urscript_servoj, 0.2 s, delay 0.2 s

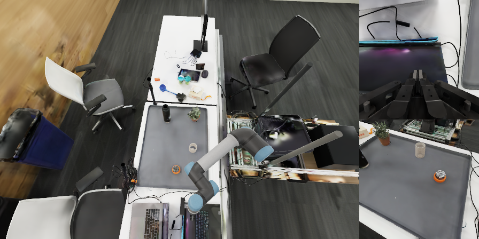R joints -139 -61 67 -102 -83 42, 435 605 261, 0 17 -99, 0 -99 -17, 1. Camera 519 569 1502, 3 -45 -89, -100 -7 0
servoj([-2.4194, -1.0590, 1.1636, -1.7880, -1.4402, 0.7317])
rq_move(252)

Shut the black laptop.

servoj([-2.3908, -1.1046, 1.2586, -1.8458, -1.4443, 0.7591])
rq_move(254)
